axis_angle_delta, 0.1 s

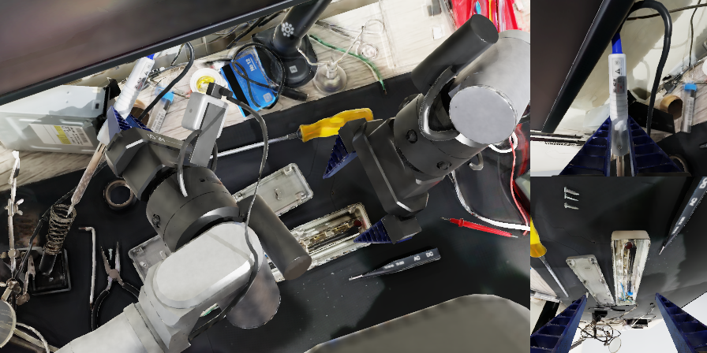R 333 -133 100, -4 46 -89, -100 -7 0, 89. L 515 97 171, 92 21 -34, -15 -61 -78, 20. Camera 126 47 1077, 27 -9 -96, -33 -94 0

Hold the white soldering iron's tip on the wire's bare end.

right position: 0.0 0.0 0.0; gripper: 9.0
left position: 0.3 0.1 -0.2; rotation: -0.41 -0.54 -0.73 2.8; gripper: 0.0
